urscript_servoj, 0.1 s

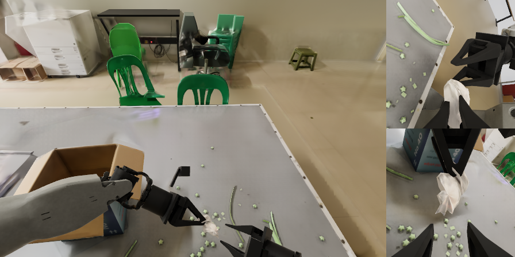R joints 0 -61 41 139 -13 -18 4, 360 -32 194, 54 79 -30, 81 -38 45, 37. L joints 58 65 -79 -122 107 44 18, 381 37 223, -20 -88 -43, -57 -25 78, 9. Torso joints -555. Base. Camera 157 57 693, 78 0 -63, 0 -100 1
servoj([0.0013, -1.0642, 0.7096, 2.4325, -0.2221, -0.3071, 0.0708]) # right
rq_move(151) # right
servoj([1.0044, 1.1317, -1.3763, -2.1207, 1.8634, 0.7708, 0.3101]) # left
rq_move(230) # left
set_torso([-0.555])
set_base([0.000, 0.000, 0.0000])

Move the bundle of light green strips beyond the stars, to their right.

servoj([0.0486, -1.1358, 0.6800, 2.4435, -0.2657, -0.2890, 0.0487]) # right
rq_move(166) # right
servoj([1.0909, 1.1807, -1.3799, -2.1235, 1.8241, 0.8253, 0.3612]) # left
rq_move(243) # left
